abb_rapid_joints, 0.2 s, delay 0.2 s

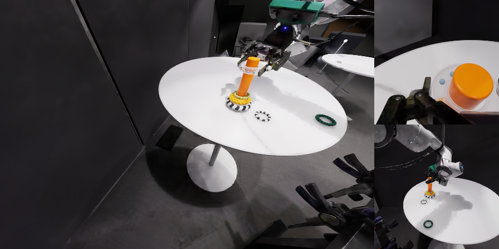R joints -13 41 6 -90 53 103 47, 653 110 157, -10 84 -53, 99 13 3, 83. Camera 352 496 329, 62 -30 -73, -43 -90 1
MoveAbsJ [-12.9,41.1,5.7,-89.6,53.2,103.0,47.0], vmax, fine, tool0;
g_MoveTo 83.3;

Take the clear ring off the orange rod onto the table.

MoveAbsJ [-13.2,36.1,5.3,-90.1,51.8,98.6,51.9], vmax, fine, tool0;
g_MoveTo 48.0;
